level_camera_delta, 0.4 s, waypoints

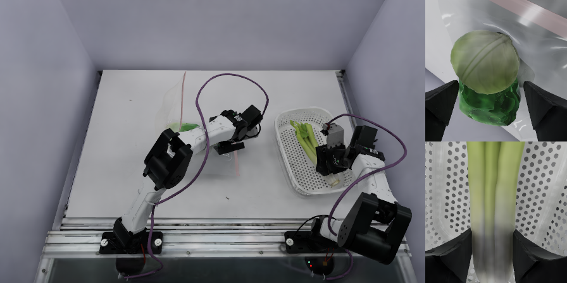R 395 893 414, -21 85 49, 94 4 34, 45. L 9 903 547, -19 84 51, 24 54 -80, 84. Camera 972, 0 87 50, 100 0 0

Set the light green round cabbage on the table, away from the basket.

R504547510505500498455 L492532524499499499500
